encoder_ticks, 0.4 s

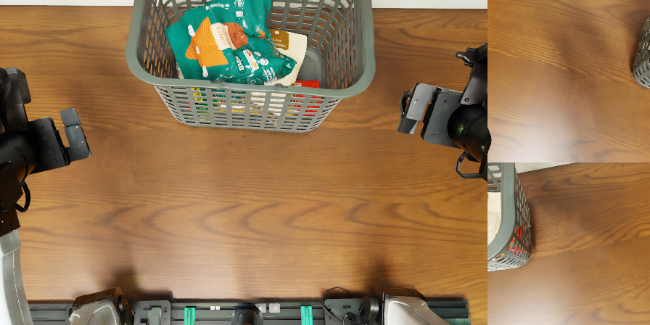R joints -3 70 95 -74 4 8, 290 -275 368, 65 -10 -75, -19 -98 -3, 105. L joints 13 65 87 -73 1 1, 261 312 342, 61 15 -78, 23 -97 -1, 107. Camera 19 32 902, 33 -3 -94, -1 -100 3
2012,2850,3133,1211,2094,2141,105,2194,2793,3034,1218,2065,2054,107

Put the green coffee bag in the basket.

1892,2792,3035,1219,2039,2049,106,2194,2793,3034,1218,2065,2054,108
